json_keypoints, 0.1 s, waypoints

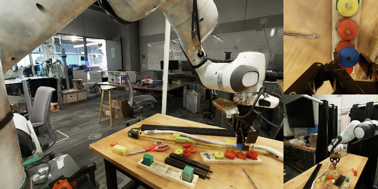R 703 -135 66, 2 0 -100, 72 69 1, 35. Camera 58 -301 387, 64 74 -20, 76 -65 -2
{"arm": {"points": [701.0, -135.0, 186.0, 683.0, -154.4, 65.7, 723.1, -116.0, 66.3]}}

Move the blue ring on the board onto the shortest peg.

{"arm": {"points": [688.5, -131.4, 212.3, 681.8, -138.6, 92.3, 696.2, -124.7, 92.3]}}
